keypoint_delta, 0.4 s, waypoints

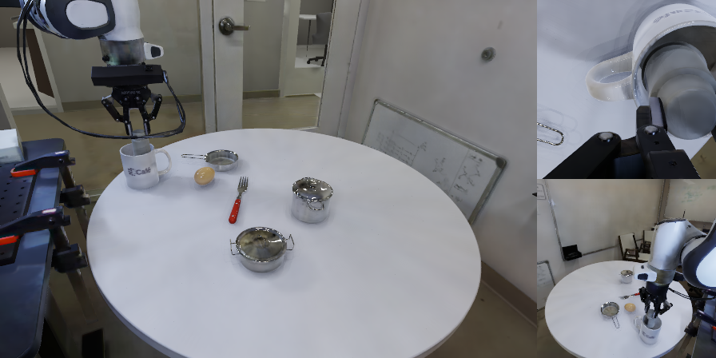R -304 323 734, 1 100 1, -96 1 -29, 31. Camera 464, 3 52 86, 100 -5 0

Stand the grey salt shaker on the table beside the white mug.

R491453494468502488528500506
